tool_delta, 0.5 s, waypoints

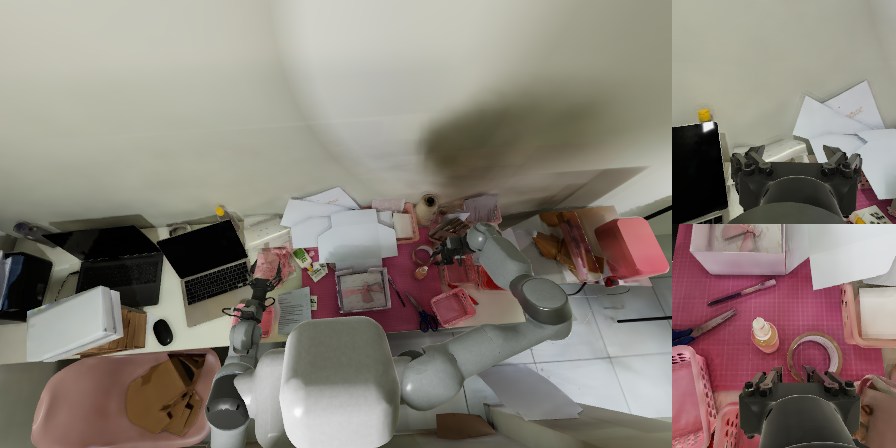R 393 1288 364, -30 96 -1, -9 -1 100, 31. L -277 1152 324, 10 25 96, 100 -1 -10, 89. Camera 1364, -1 92 38, 100 1 0

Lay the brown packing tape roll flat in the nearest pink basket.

R503498508504498491501
